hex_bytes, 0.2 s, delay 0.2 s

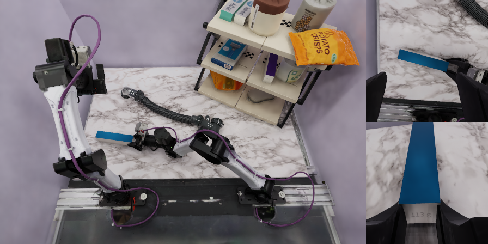R -263 910 414, -99 3 17, 17 2 99, 32. L -338 591 472, -5 79 61, 100 0 9, 85. Camera 940, 0 87 50, 100 0 0

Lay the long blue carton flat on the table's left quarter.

7FB7F7802800800800FFF800800800800800800011
